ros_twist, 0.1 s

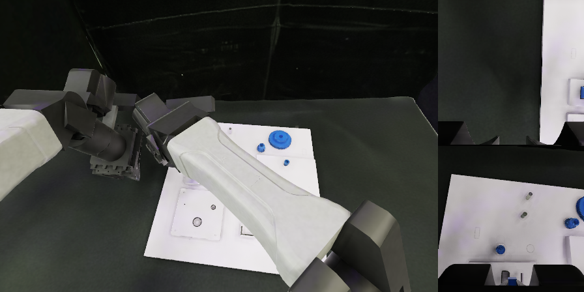R 444 2 61, 52 -24 -82, -17 -97 17, 9. L 425 179 86, 31 -5 -95, -17 -99 0, 35. Camera 182 -21 533, 57 -1 -82, -7 -100 -4

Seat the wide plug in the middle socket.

right_twist: {linear: {x: 0.000, y: 0.001, z: 0.003}, angular: {x: 0.00, y: 0.00, z: 0.00}}
right_gripper: {position: 0.000}
left_twist: {linear: {x: 0.000, y: 0.000, z: 0.000}, angular: {x: 0.00, y: 0.00, z: 0.00}}
left_gripper: {position: 0.035}
